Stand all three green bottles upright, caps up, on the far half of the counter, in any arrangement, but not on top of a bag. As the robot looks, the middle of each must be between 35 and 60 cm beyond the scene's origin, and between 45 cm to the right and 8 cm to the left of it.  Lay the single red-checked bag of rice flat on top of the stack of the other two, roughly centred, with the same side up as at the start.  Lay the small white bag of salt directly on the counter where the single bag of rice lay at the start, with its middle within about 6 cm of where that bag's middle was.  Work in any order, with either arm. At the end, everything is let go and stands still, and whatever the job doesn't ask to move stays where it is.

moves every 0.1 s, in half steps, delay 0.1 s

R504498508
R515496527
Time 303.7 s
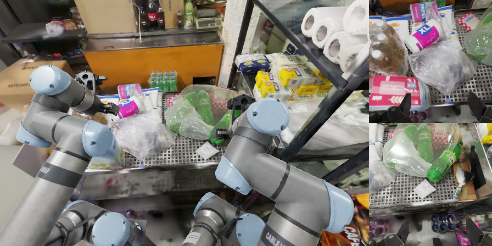C549 R539635349500588547600500499088 L416632379499588547600501500088

R533494559496500500500
R550496598494500502500
R568502639492500502500
R578516681490500502500
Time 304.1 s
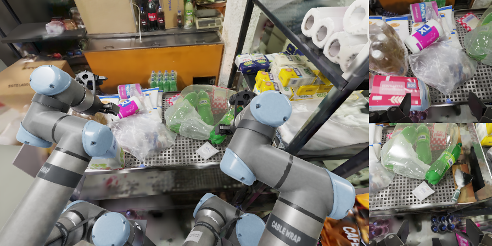C549 R542634355500589546600500499088 L416632379499588547600501500088

R581538715488500501500
R579564743488500501500
R557558694490500500500
R547582702490500500500
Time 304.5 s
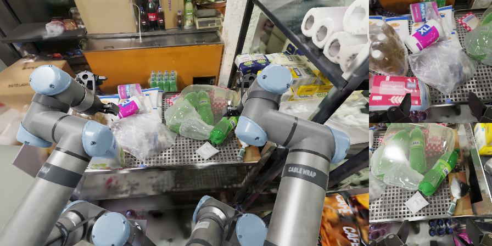C549 R552637379500591542600501499088 L416632379499588547600501500088

R537604707490500500500
R528628717490500498500
R518608671492500498500
R509618664494500498500
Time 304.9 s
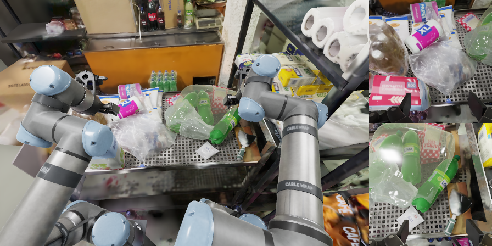C549 R557649403499593538600501499088 L416632379499588547600501500088

R500618646494500498500
R496614630
R494596602
R495566570
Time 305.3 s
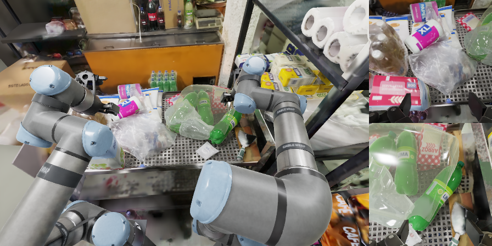C549 R557663421500594535600500499088 L416632379499588547600501500088

R496540542
R497520522
R499510512
R500504506
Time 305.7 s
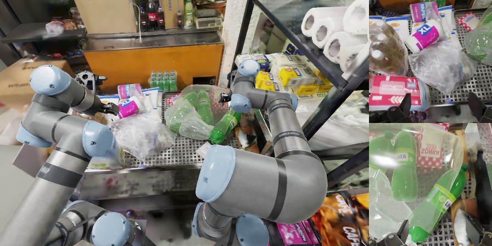C549 R557669428500594534600500499088 L416632379499588547600501500088

hold
hold
hold
hold
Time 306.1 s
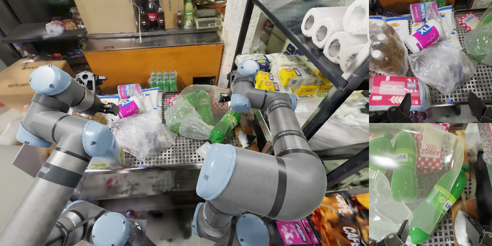C549 R557670429500594535600500499088 L416632379499588547600501500088

hold
L505502512
L520506541498504500500
L542514586498510500500
L570526639496516500500
L594546688496522500500
L614572727494526500500
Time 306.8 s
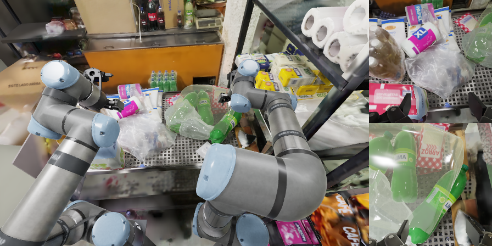C549 R557669428500594534600500499088 L420634387501589546600501496088

L594564686496520500500
L601588700496522500500
L605610704496524500500
L585592662496518500500
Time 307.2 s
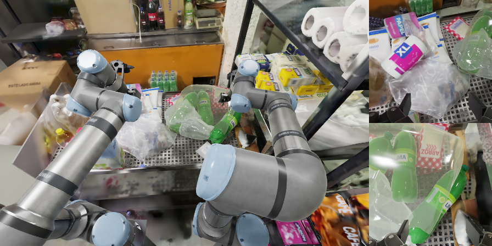C549 R557669428500594535600500499088 L432642412505590544599501487088

L589612666496520498500
L585620658496520498500
L578622647496518498500
L565606619498516500500
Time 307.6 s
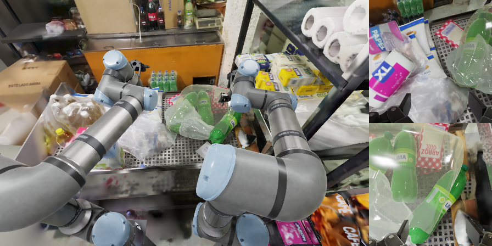C549 R557669428500594535600500499088 L443655432509590542598500479088

L544576580498510500500
L526546549500506500500
L515524525
L509510514
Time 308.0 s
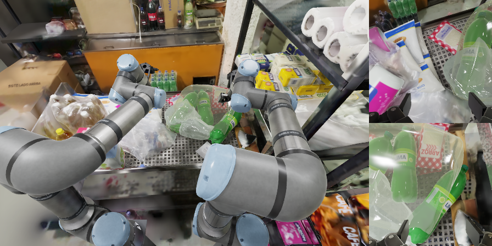C549 R557669428500594535600500499088 L449666443511591541597500474088

L504504506
L504502504
hold
hold
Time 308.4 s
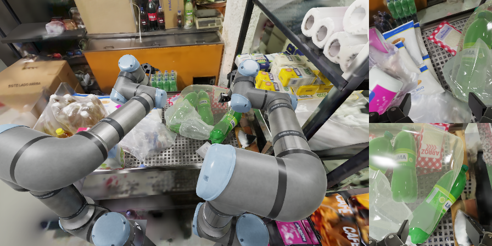C549 R557669428500594535600500499088 L449667444511591541596500474088

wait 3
L502498504
L515498521498502500500
L536498546496506498500
L559500575494508496500
L587504604492512496500
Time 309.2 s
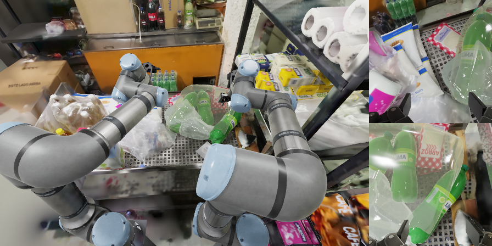C549 R557669428500594535600500499088 L452666447512591540596500473088

L610510629490514494500
L631522646490516494500
L647534660488518493500
L659550663488520493500
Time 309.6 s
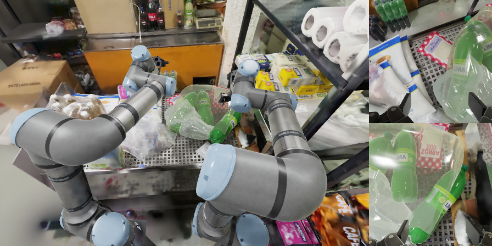C549 R557669428500594535600500499088 L464667462516592536594497467088

L667566663486520493500
L669582655486520493500
L666594641486520493500
L660604625486520493500
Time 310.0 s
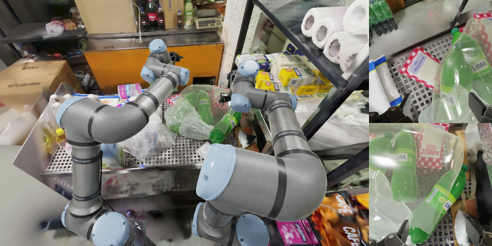C549 R557669428500594535600500499088 L483674482522593530591492460088

L649606606488518493500
L634606586488516493500
L613598567490514492500
L590584548492512494500
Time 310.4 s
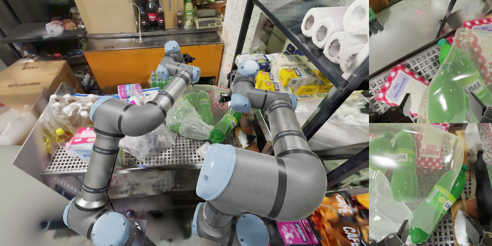C549 R557669428500594535600500499088 L502686495527594523588486454088

L565564531494508496500
L541542518496506498500
L522526509
L512514505
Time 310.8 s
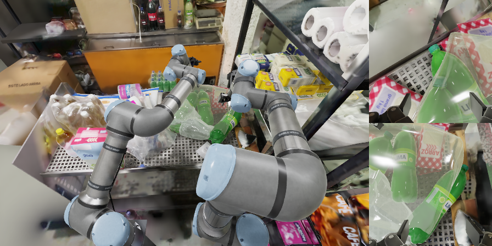C549 R557669428500594535600500499088 L511694500529594519585483451088

L504508502
L502506500
hold
hold
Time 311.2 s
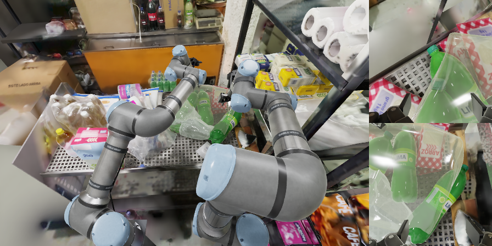C549 R557669428500594535600500499088 L512695501530594519585483450088

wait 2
L504512502500500500461
L506522504500500500461
L510530506500500500461
L512534505
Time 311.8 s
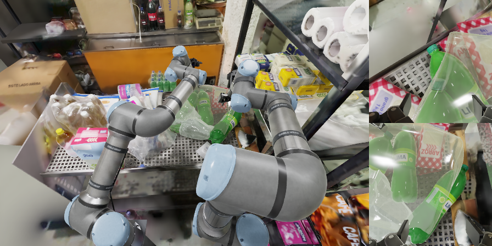C549 R557669428500594535600500499088 L512697501529594518585483450080

L512534505500500500476
L512532505500500500490
L510530506
L510528506
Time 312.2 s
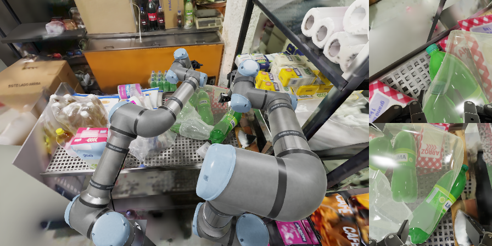C549 R557669428500594535600500499088 L514701501530594518585483450048

L508524506
L508520506
L506516506
L506514506
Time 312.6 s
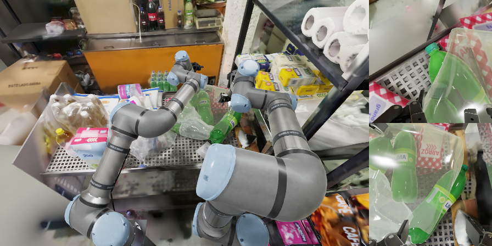C549 R557669428500594535600500499088 L515704502529594518585483450048

L504512506
L504512506
L504510506
L504510504
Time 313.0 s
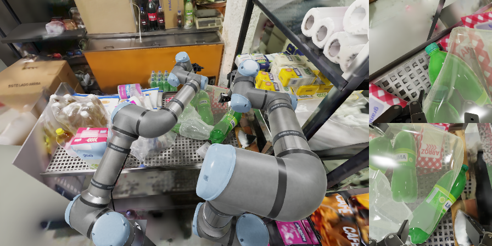C549 R557669428500594535600500499088 L515706502529594518585483450048

L504508504
L504508504
L504506504
L502506504
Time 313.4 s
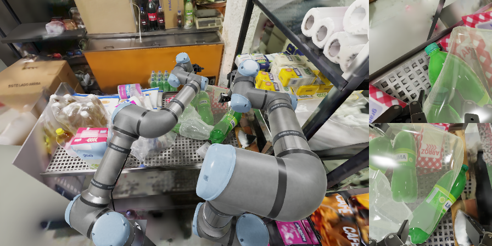C549 R557669428500594535600500499088 L516708502529594518585483450048

L502506504
L502504504
L502504504
L502504504
